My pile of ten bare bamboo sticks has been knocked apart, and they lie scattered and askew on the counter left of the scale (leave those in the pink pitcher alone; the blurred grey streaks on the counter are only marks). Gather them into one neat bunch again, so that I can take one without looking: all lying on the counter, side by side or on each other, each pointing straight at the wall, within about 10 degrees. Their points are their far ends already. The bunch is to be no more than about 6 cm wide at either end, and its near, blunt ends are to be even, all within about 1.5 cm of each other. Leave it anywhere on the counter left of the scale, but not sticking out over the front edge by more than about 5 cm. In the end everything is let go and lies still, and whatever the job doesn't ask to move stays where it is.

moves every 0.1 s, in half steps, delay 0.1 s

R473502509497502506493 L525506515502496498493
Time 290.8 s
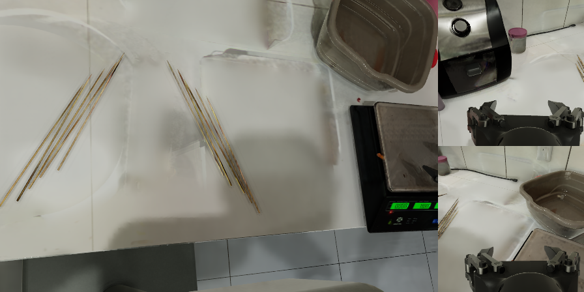C563 R687661313453561564581501558090e677633186 L404656287533560573592497461090e437629164

R445504520495504510493 L551512528504492496493
R427504524493504511495e503478490 L571516534506494497495
R450502515495502508500e506462487 L550508524e516496482
R453514507493500505493 L550510522504496498493e512488481
R444512516493502505493 L555518526502494498493
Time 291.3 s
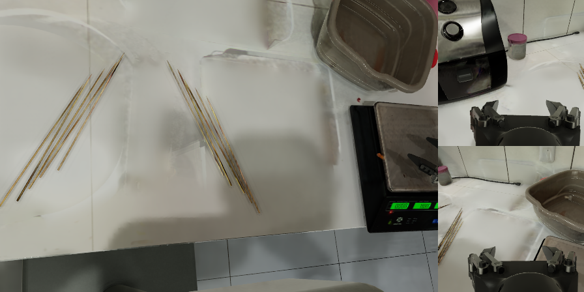C563 R676661317451560563583509555082e678630185 L414659294529556578594497467083e441632161

R427510520491502509495e508474501 L573522530500496496495
R450504515495500506500e510460499 L548510521
R451516507492500503493 L548510519502498498492e505486489
R442514514491502505493 L553516526502494500492e506480487
R426514518491500507494e515474514 L574528526498496500495
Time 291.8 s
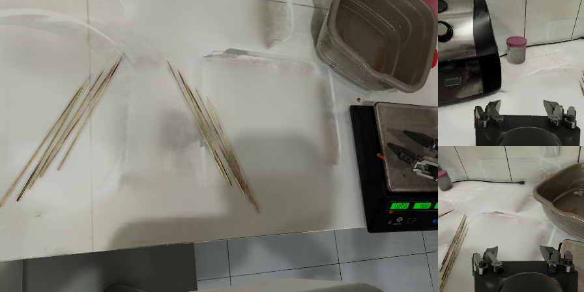C563 R663664322450561561584517551073e679626185 L425662300526554580596497472073e443631159

R450506515496498504500e515460510 L553516516
R451516507492498501493 L550514518498498498493e492480499
R442518514490500501493 L554520524496496500493e486470502
R424518516490498503495e521456526 L574530524494500499495
R449514508494498501500 L549518515
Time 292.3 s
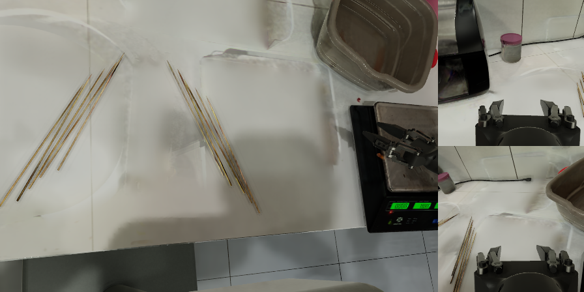C563 R649666326448563558584524549064e682620189 L439668306522556580597496476065e442628159

R451520505492498499493 L549518515496500500492e476470514
R443522510490500501493e520460534 L554526520492498501492e465458522
R424526510488498501495e525452547 L574536520488502503494
R449520504490496497500 L549522511492502501500
R447520502490496497493 L549520511492504501493e464466534
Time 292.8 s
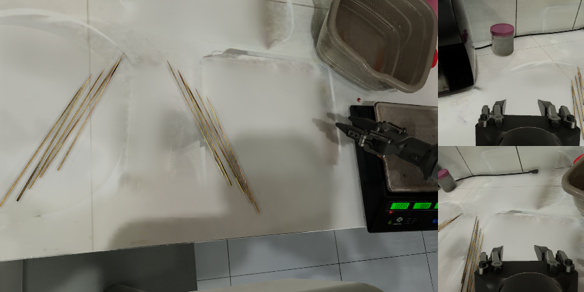C563 R636671329448567554584528546057e687611196 L451674311521561577597495477057e435622164

R443524510490498495493e520468553 L553530516487502505493e450456553
R427530506489496495495 L569540516483506504495
R450524501490496497500 L547526507490504503500
R448524500490494495493e514474556 L542526507487504505493
R445532506487498491493e516470576 L549536509479506506493e450462589
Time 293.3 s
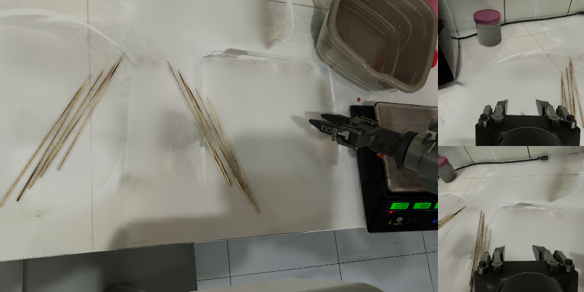C563 R623676332451573548585528544048e691605210 L463682314519570568597496477049e425616179

R426540500485494488495 L563540513477508508495e445456615
R448528496491494493500 L536528504485506506500
R450532495489494491493 L528524499487506505492
R450540499487496487493 L530532501481506508492
R426550492484492484495 L538538504477508510495
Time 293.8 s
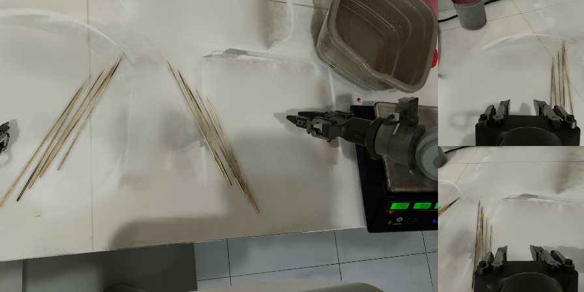C563 R613683333458581541587524543040e694601225 L474689316519580556596497472040e417611196

R451538487487494491500 L522522504487506505500
R454548483491498491492e497532564 L518526500491504505493
R475540485491500491493 L510520499494500503493
R480522482490498499495 L508510499496502502494
R501508494494500497500e496470518 L496504500
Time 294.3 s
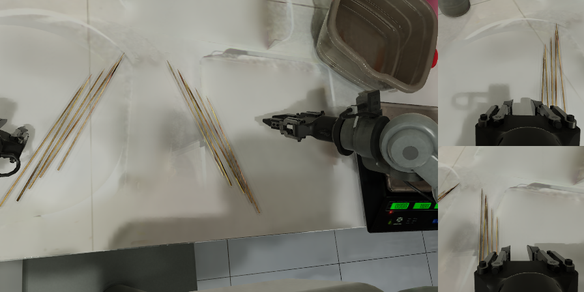C563 R603690332463586535588520543031e693604240 L480695316517586548595498469032e414609211

R504508496e496474514
R505510492
R503506494
hold
hold
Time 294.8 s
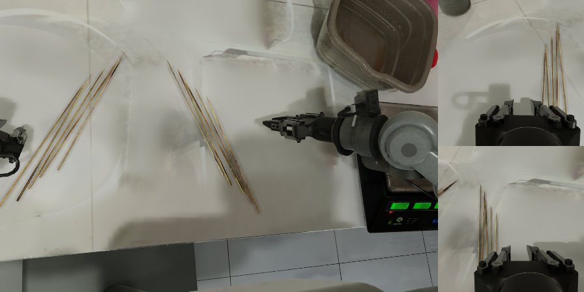C563 R604691331464587533588520542031e693600242 L479696316517586548595498469030e414609212

hold
hold
hold
hold
hold
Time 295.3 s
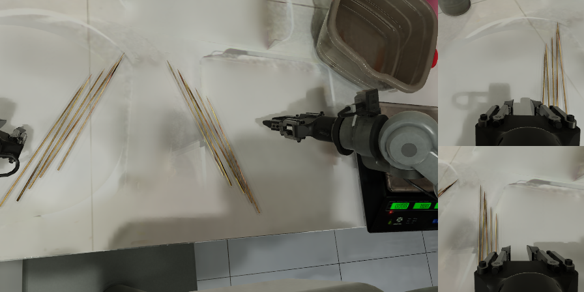C563 R604691332464587534588520542031e693600242 L479696316517586548595498469030e414609212

R498500500500500500495 L500500500500500500495
R498500500500500500495 L500500500500500500495
hold
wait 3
R500502500e500500500
R502502500500502500500e500504498
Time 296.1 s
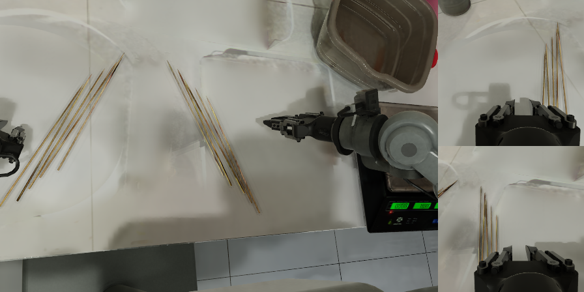C563 R604691331464587534588520542026e693601242 L479696316517586548595498469026e414609212

R504504502500506502500e501512494
R500504504498508504500e503520494
R498504504497508506500e503526494
R498510502497510508500e503532494
R492510503495510508500e500538498
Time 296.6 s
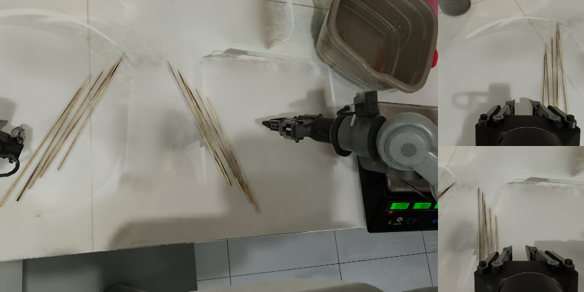C563 R604693331464587533590523537026e693604242 L479696316517586548595498469026e414609212

R481504510497510508500e499544506
R471504509497508508500e496544514
R466512500493506507500e494546519
R456514495491504507500e493546527
R450512497491500507500e490540537
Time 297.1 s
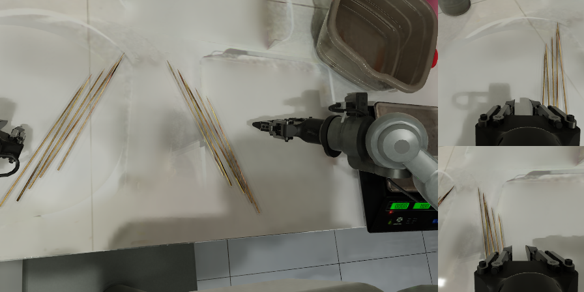C563 R598696330461587531591530529026e692614244 L479696316517586548595498469026e414609212

R444508498493496505500e487534545
R446506498494494499500e484528555
R444506494494492497500e481520562
R448502494494490495500e479508566
R458504493495488489500e476498568
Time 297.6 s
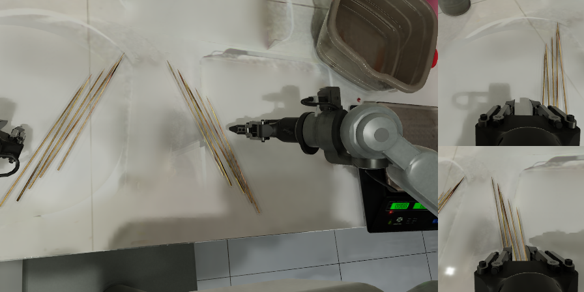C563 R586700327460589522590533530026e689621256 L479696316517586548595498469026e414609212

R468502497498486486500e476488568
R478500498500486484500e475476564
R494500501500488482500e478466558
R506500505502490480500e476460554
R515498510502492478500e477458548
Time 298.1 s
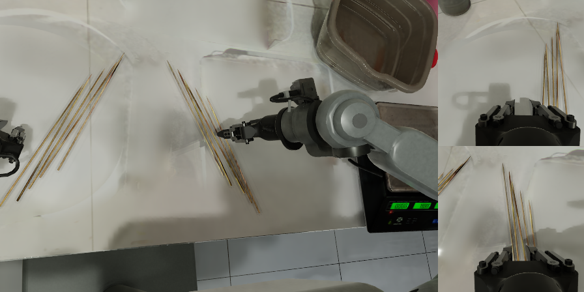C563 R581701325470594516590522538026e683617271 L479696316517586548595498469026e414609212

R521496510502492478500e479456542
R525494513504494480500e480456534
R529494513504496482500e485458527
R527494511504498484500e486466521
R521494510503498488500e488474515
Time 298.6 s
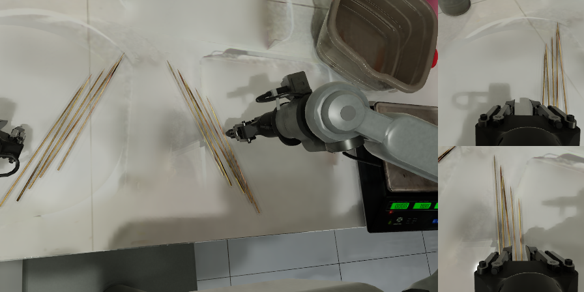C563 R587701326486598516590506543026e679607279 L479696316517586548595498469026e414609212

R513496507501500492500e493484509
R508498505e495492506
R504500504
hold
hold
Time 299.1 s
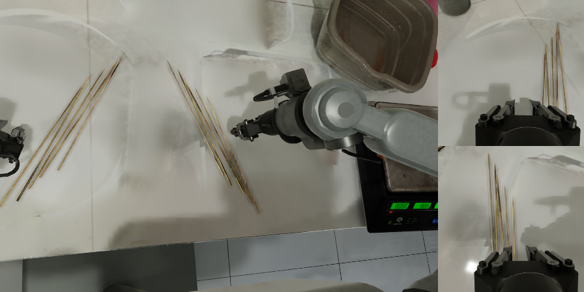C563 R589700327490598517590502544026e677604281 L479696316517586548595498469026e414608214

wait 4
R498510500 L519516496487504507500
R496518498500498498500 L533530494478508514500
R497518494 L525522497480508514500e504440613
R495518493496498500494e489484513 L508518499482506514494e512440596
R496518498498500500494e486478515 L513524493481506510494
R500514502 L515520496483506508500
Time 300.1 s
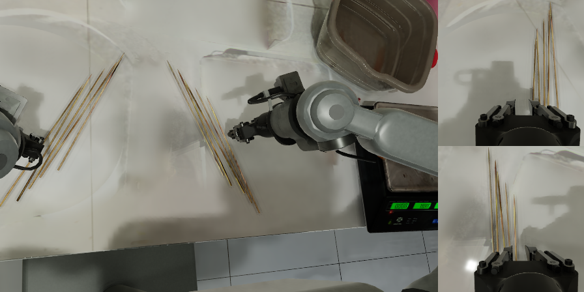C563 R588704327491598516590501544023e676603283 L486702315512594533593501464023e415598234

R498508500 L506516497487504505500
R496508498498498498500 L504512498489504505500e524450555
R496510498e486480515 L504512496489502505500e528444557
R498510496e487476513 L502508500491502505500
R500506500 L502510498492502503500
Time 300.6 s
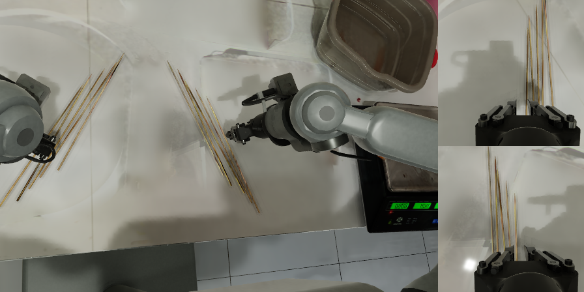C563 R588707327492598515590500544020e674600286 L488706313509597521592501460021e420588250

R498504500 L502510496492502501500e528460539
R498506500 L504510496492502501500e533450544
R498508498e489480511 L498506500492502503500
R498508496e487474511 L500506500494502501500
Le518476518
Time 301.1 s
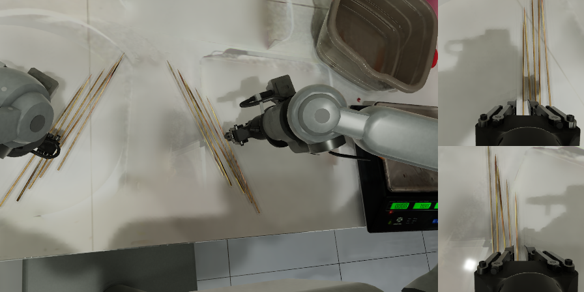C563 R588708326492599515590500544020e672597287 L490708313508599514591499458021e426580258

Le515478514
L496498502
hold
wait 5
R500504500 L500504500
R502508500 L498508500
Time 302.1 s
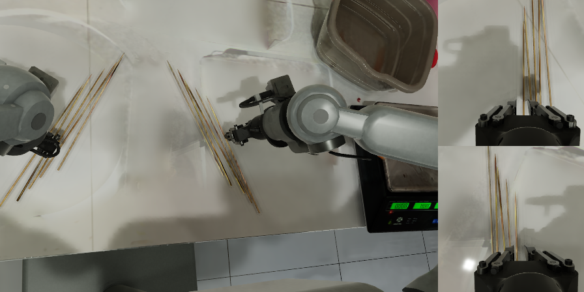C563 R588708327492598516589500545020e671595288 L490708313508599513591499458021e429577261

R504510500 L498510500e526470523
R504510500e487480511 L500510498e537460530
R502512500e485476512 L496508500
R504508502 L496510498
R504510502 L500512498e528478523
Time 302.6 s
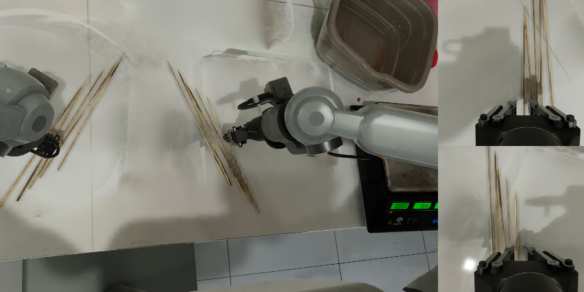C563 R588711326492598516589500545020e669593289 L489711313508599513591499458021e434572265

R502510502 L500514498e535472530
R502512500e485484512 L496510500
R502512498e482480514 L496510500
R504510502 L500512498
R500500500 L500500500
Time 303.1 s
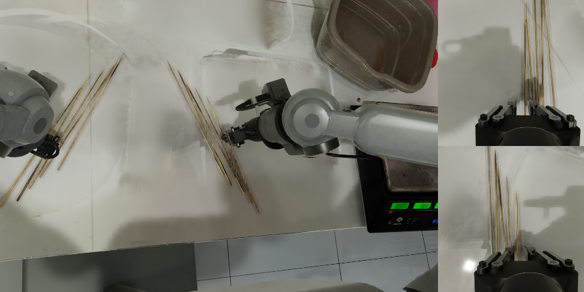C563 R587712327492598516589500545020e668591290 L489712313508599514591499458020e437570268

R500500500500500500500 L500500500
hold
hold
hold
R504504496
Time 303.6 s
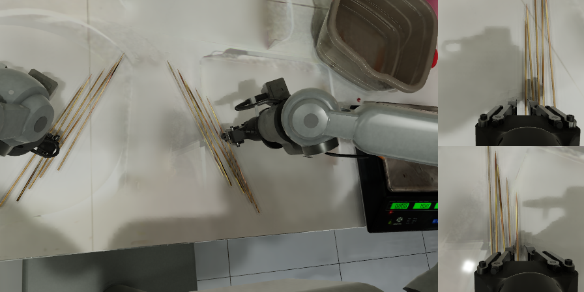C563 R587712327492598516589500545020e667590291 L489712314508599514591499458020e437570269

R507508495496502498500
R509508493
R500500500500500500500
hold
hold
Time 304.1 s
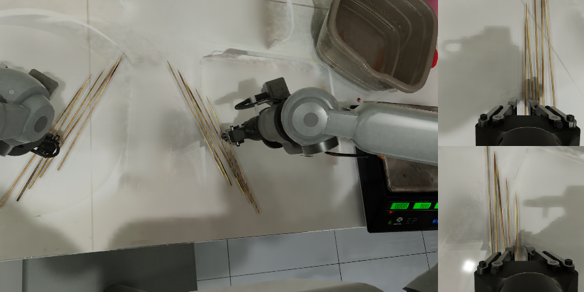C563 R587712327492598516590500545020e667590291 L489712314508599513591499458020e438570269

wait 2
R500504500 L500504498
R500508500 L500508498
R500508498 L500508498
R502510496e487486509 L498508498e523484515
R500500500 L500500500
R500500500500500500500 L500500500
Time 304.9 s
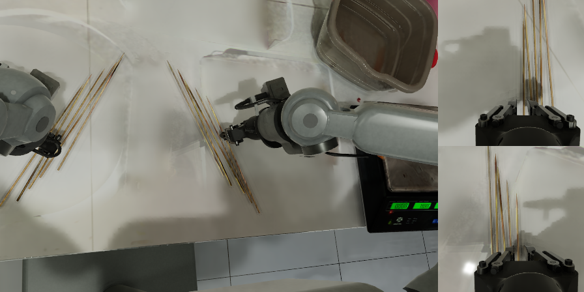C563 R586712328491598517589501545019e667589291 L490712314508599513591498458019e439569270

L496492500
L498490500
L500492502
Re506510497
Re506510497
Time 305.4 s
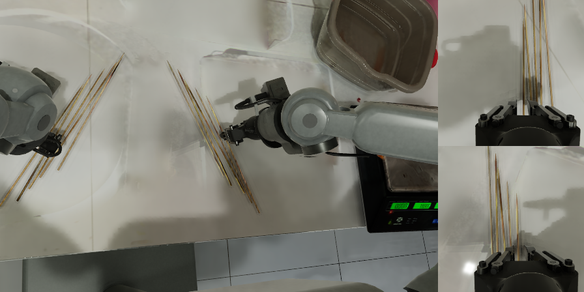C563 R586712328491598517589501545019e666588291 L490712313508599513591498458019e440568270

hold
hold
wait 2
R504504500496500498494 L498504502502500500495
R508508501494500495494 L498506502502500500495
R506508501 L498506500
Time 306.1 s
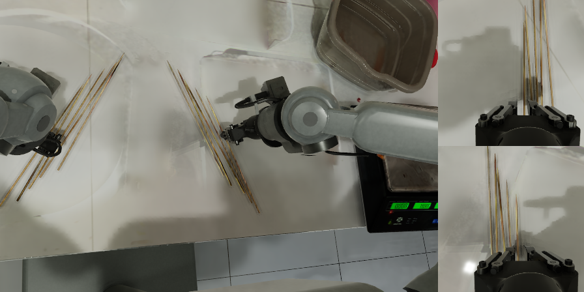C563 R587712328491598516590501545016e666589291 L490712314508599514591499458017e440567270

R502508500e483484510 L500506498e519486512
R502510498498500498486e483480510 L500506500502500500485e524484517
R500500500500500500500 L500500500500500500500
R500500500500500500507 L500500500500500500507
R500500498500500500513 L500500502502500500515
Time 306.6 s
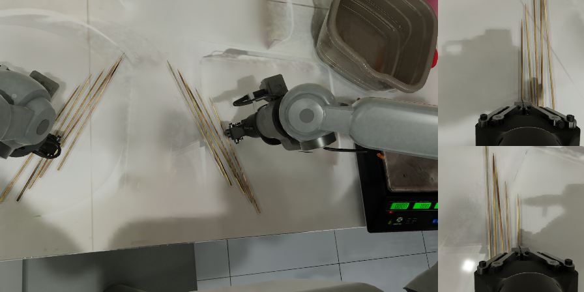C563 R587713328492599515590500545002e664586293 L490713314508599514591499458002e442566271

R500500502500500500510 L500500502502500500512
R504502502
R504502502e506512497
R506502503e506512497
R506502503
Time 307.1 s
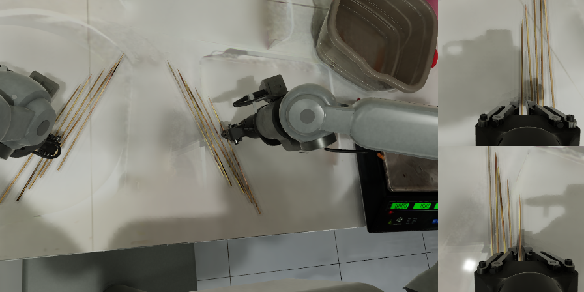C563 R586712328492598515589501545012e664587293 L490712314508599515591499458015e442566271

R504502502
R504502502
R504502502
R504504502 L500502500
R504506502 L500506502
R504506500500502500487 L500506500498500500485
R504506500500502500487 L498506500498500500485
R502506498500500500494e489486505 L496506502500500502492e513494509
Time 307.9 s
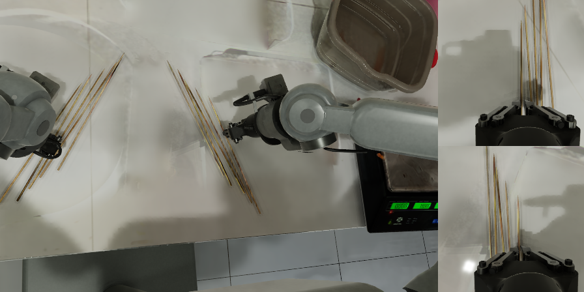C563 R587712329492598516590500544004e665587292 L490713314508599515591499458005e442566272

R500504498e487484507 L498504502e511494509
R502494498 L500494502
R500484500 L502484504
R484486518498496498499 L515486524498494500499
R469490541500492498499 L532494540498488502499
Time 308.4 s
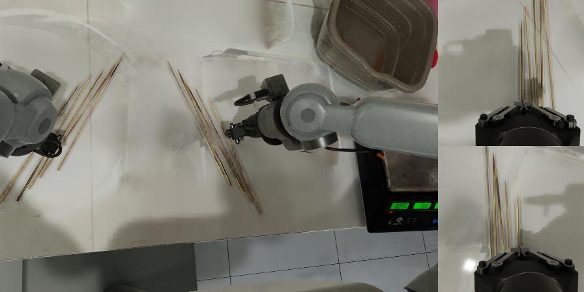C563 R587712329492599515590500545002e663584293 L491712314507599514591499459002e444564272

R472494537502492498499e455476527 L522500537500492502499e538496534
R484496518e466474516 L512500517e526492519
R495496510500498498514 L499502506500498500514
R495494508500500500508 L499500506500498500508
R498496504502500500505 L500500504500498500505
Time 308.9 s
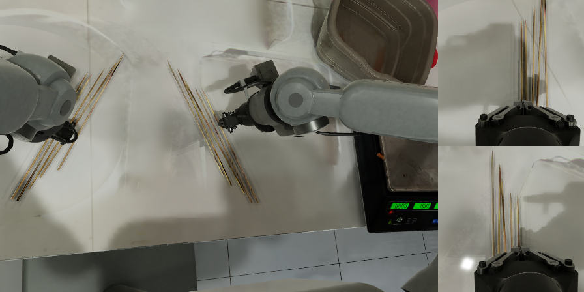C563 R583711334493599514588499548009e656581297 L495711319506599514593499464009e450564277

R498496504
R498496502
R498496504
R495496506500500500515 L508500519500500500515
R493498507500500500515 L515500532500500500515
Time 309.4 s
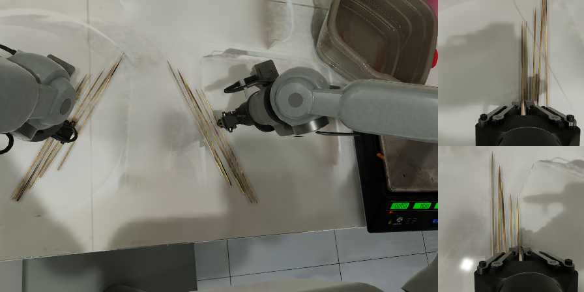C563 R582711334493599514588499548012e655580297 L495711320506599514593499464012e451564278

R493498509500500500511 L516500536500500500511
R493500507e481484506 L513500530
R493500505e479480506 L510500523e528494517
R497500506 L508500519e529492515
R498500504 L503500512
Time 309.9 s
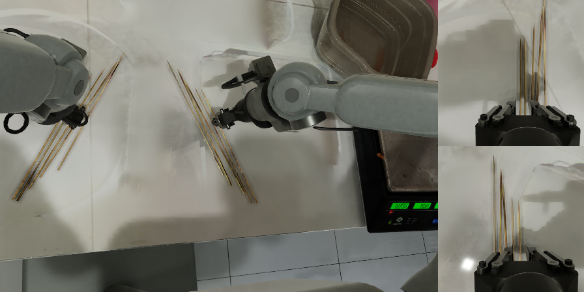C563 R581711335493599514588499548023e652578299 L498711327506599513593499464023e455564282

R498500504 L503500512
R498500504e486484502 L505500509
R498500504e484480502 L505500511
R499498506 L505500509e521492510
R497498506 L505500509e525492511
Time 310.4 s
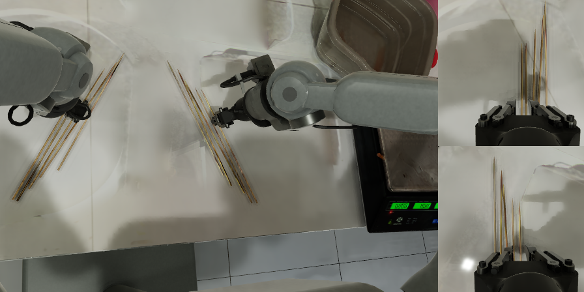C563 R581711336493599514588499548023e650576299 L499711330506599514593499464023e458564283

L501500508
L499498506
Re492490499
Re492490499
hold
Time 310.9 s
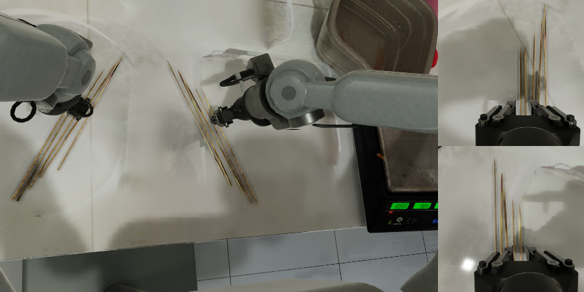C563 R580711336493599514588499548023e649575299 L500711331506599514593499464023e461563284

hold
hold
R498502498 L500500500
R494502495
R496506496 L500504500
R498508496 L500508500
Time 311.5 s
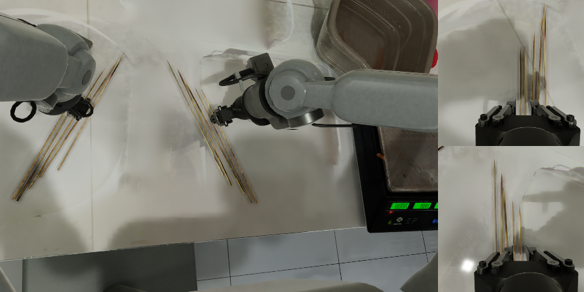C563 R580711336493599515588499547023e648574300 L500711331506599514593499464023e461563285

R498510496 L498510500e513500507
R500508498 L498510500e515498508
R500508498e488490503 L498506500
R500506500e486488502 L500504500
R504508496500500500477 L500506500500500500477
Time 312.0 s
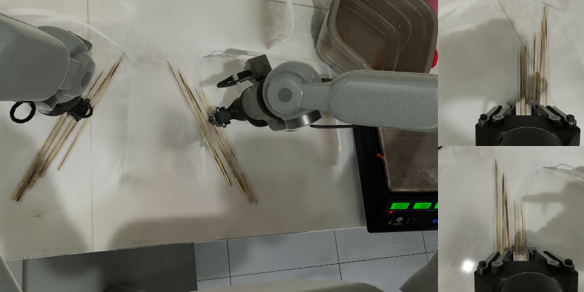C563 R579712336492599515588500548023e647574300 L500712331506599514593499464023e463562286

R504508496500500500477 L500506500500500500477
R503508492498500500486 L498506498500500502486
R501506494
R498496496 L500494500
R498486498 L502484502
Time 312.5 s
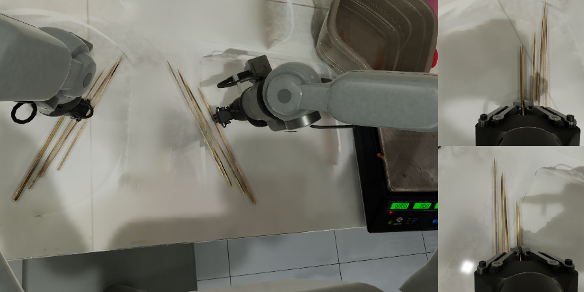C563 R580712337492599515588499547005e646574301 L500713331506599514593499464005e463563286

R480488518498494500496 L518486522500504500496
R459492540500492500496e454492519 L534496540500508500496
R466498534502494500496e456492519 L526500535500506500496
R482502514 L512502517
R496502502500498498514 L504502504500500500514
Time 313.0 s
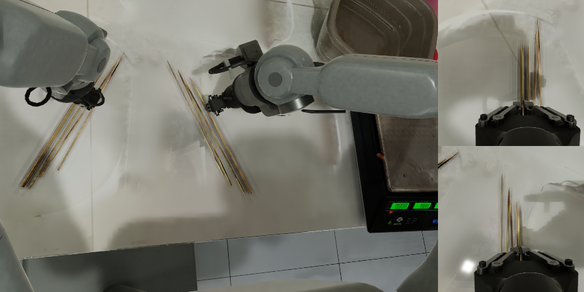C563 R574710342492599515586500550005e641572302 L504711336506599513592500461005e467563288

R500502500500500500508 L502502500500500498508
R500502498500500500505 L500502500500500500505
hold
hold
hold
